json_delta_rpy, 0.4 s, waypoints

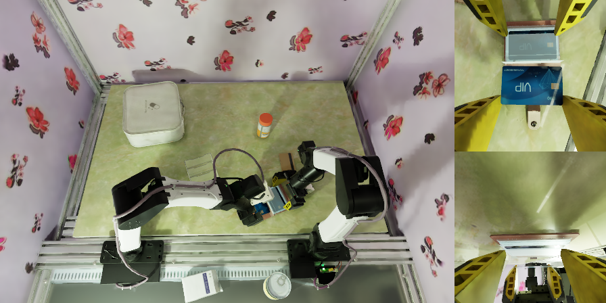R 192 -203 24, -19 51 -84, -94 -35 0, 79. L 150 -95 37, 17 -44 -88, -94 -34 -1, 84. Camera -170 0 972, 50 -1 -87, -1 -100 0

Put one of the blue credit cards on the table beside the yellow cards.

{"right": {"position": {"x": 1.0, "y": -3.9, "z": -1.8}, "rotation": {"roll": -1.5, "pitch": 0.0, "yaw": 0.2}, "grip": 0.86}, "left": {"position": {"x": 125.6, "y": 2.7, "z": 13.1}, "rotation": {"roll": 0.2, "pitch": 0.8, "yaw": -11.5}, "grip": 0.87}}
